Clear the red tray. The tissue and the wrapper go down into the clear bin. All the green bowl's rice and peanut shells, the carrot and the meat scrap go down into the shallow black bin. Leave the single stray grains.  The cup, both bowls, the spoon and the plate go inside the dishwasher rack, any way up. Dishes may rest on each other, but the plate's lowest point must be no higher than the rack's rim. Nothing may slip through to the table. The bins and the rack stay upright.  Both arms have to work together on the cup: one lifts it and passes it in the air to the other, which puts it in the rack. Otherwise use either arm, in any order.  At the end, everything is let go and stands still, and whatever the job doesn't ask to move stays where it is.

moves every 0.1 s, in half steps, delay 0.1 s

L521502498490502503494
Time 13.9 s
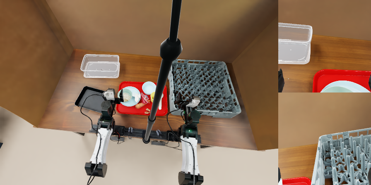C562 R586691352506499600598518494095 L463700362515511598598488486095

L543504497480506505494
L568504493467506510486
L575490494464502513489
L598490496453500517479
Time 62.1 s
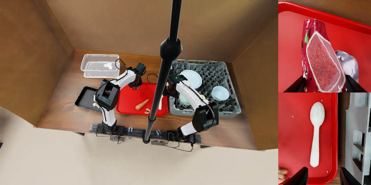C562 R556713359501599516599501490036 L494719387497596528598497521041

R481530489499516494500 L395404608524518504490
R496520497496512493500 L393412609524520504490
R504514500496510493500 L391432609522520505490
R503514501496506493500 L389456610519520506490
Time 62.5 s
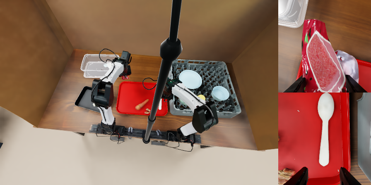C562 R552716356501599516599501485036 L474706404497592539598495518041

R503514501496504493500 L390474612517520507490
R503514501496504493500 L391480614519520506490
R503512501497502495500 L389482615521518505490
R503508501 L389486615521518505490
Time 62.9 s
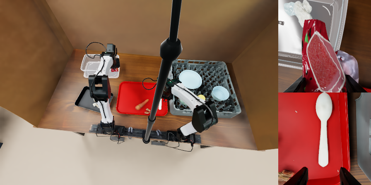C562 R552717356503599516598499483036 L452705422496589545599498514041

R501504502 L397486611521518505490
L401486607521516505490
L428482585518514505490
L450480565515512504490
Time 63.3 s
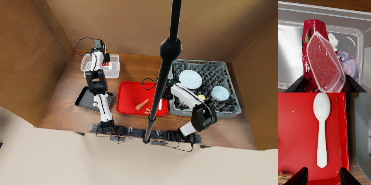C562 R552718356505599515598498482036 L433707438496585552600499509041

L482476540513512503490
L498476523510508502490
L503476516507506501490
L503476514507504501490
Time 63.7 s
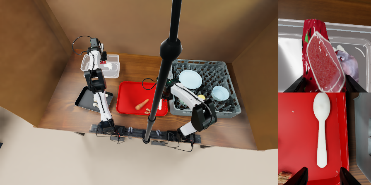C562 R552718356505599515598498482036 L428708443497584554600500506041

L503478514507502501490
L502480513506502499490
L503484510
L501488506
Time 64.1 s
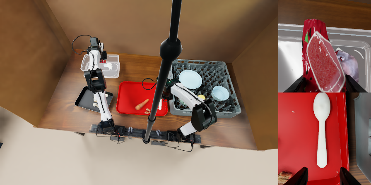C562 R552718357505599515598498482036 L428706444498583556600500504041

hold
hold
hold
hold
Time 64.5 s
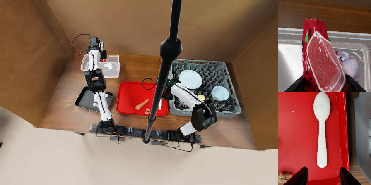C562 R552718357505599515598498482036 L428705445498582557600499504041

hold
R498520505 L499520503
R498542510 L498538505
R501580511 L499572503
R504608509491500495500 L502612490493500499490
R510614506491500495500 L505634482488500499490
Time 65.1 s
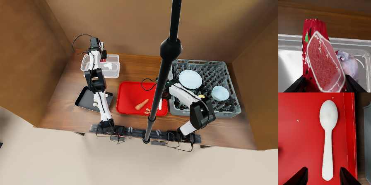C562 R550725361503598519598500483036 L428708448497579561600500504041

R514608502491500495500 L505636479490500498490
R514588497492500497500 L504614480490500498490
R516576497492502497500 L505594478490500498490
R514548493494502496500 L503558483493500499490
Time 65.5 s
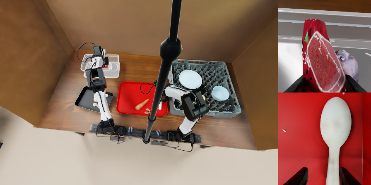C562 R549741363504598518599499484036 L428726447498581559600500504041

R515526490495502498500 L502534486
R513512491 L503522487496500500530
R513510491 L503518487497500499530
R513510489 L503520487496498500526
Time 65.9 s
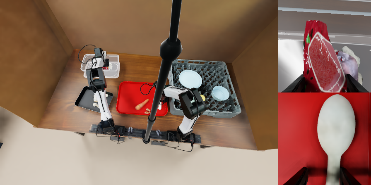C562 R550744363504598517599499484036 L428730447498581559600500504056

R513510489 L502520486
R513510489495502498464 L501494493498500501500
R513510489495502498464 L500470500503500501500
R513510489495502498486 L499418503
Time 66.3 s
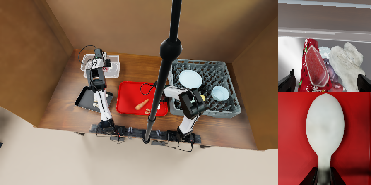C562 R550745364503598517599499483015 L428731446498582557600500504070

R513510489496502497486 L498366505
R513510489496502497486 L498320514511500504500
R513510489 L500298518518502505500
R512490492499502498490 L522328487514510506500
